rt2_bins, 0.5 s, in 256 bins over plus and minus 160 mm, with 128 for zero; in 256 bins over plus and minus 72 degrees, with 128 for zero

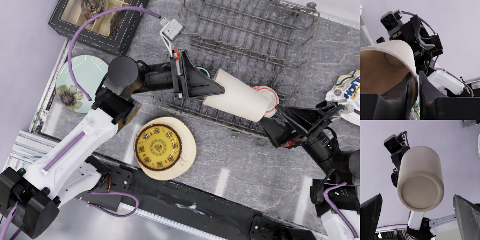R 295 -90 288, 55 84 -3, -21 11 -97, 84. L 301 53 336, 41 -91 9, -33 -5 94, 6. Camera 149 86 878, 11 4 -99, 32 -95 0

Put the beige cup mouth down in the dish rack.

0 128 128 127 128 128 128 0 128 128 129 128 128 128 255
